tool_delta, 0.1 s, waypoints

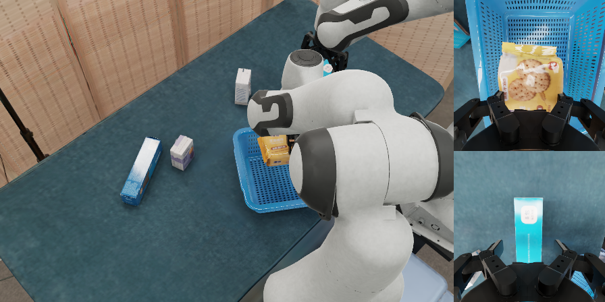R 283 1001 975, 0 100 0, 73 0 -68, 85. L 167 1022 707, 0 100 0, 15 0 -99, 72. Camera 1174, 0 83 56, 100 0 0

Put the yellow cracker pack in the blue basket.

R499500546500500500500 L501499564500500500500
